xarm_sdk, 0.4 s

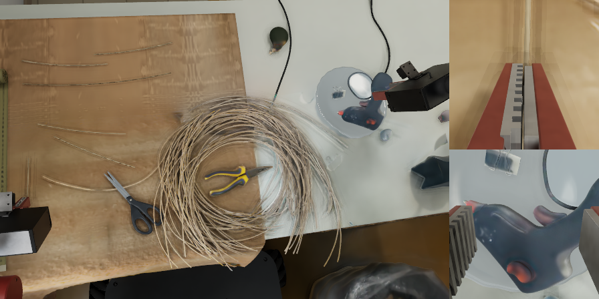R 562 -442 127, 35 13 -93, 37 -93 1, 43. L 419 347 29, 52 -3 -85, -4 -100 1, 1. Camera 292 71 792, 25 -18 -95, -14 -98 15
right.set_servo_cartesian([561.7, -442.1, 126.7, 179.6, -22.0, 21.8])
right.set_gripper_position(525)
left.set_servo_cartesian([419.2, 347.4, 29.1, 179.4, -31.5, -2.1])
left.set_gripper_position(9)

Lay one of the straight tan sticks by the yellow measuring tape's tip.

right.set_servo_cartesian([559.7, -440.2, 122.3, 179.7, -21.6, 21.7])
right.set_gripper_position(519)
left.set_servo_cartesian([386.7, 374.6, 21.4, 180.0, -30.1, 3.4])
left.set_gripper_position(0)
